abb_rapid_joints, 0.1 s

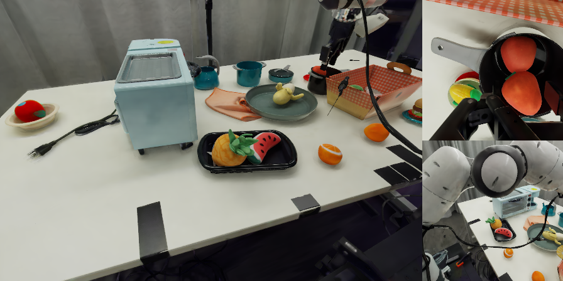R joints -17 49 -13 -73 12 132 -44, 706 -355 105, 13 -10 -99, -21 97 -12, 56. Camera 147 387 388, 73 -30 -62, -41 -91 -3
MoveAbsJ [-17.1,49.4,-13.0,-73.5,11.6,131.7,-44.3], vmax, fine, tool0;
g_MoveTo 55.6;

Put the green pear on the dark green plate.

MoveAbsJ [-17.2,40.2,-13.6,-85.6,16.6,135.1,-38.2], vmax, fine, tool0;
g_MoveTo 65.0;
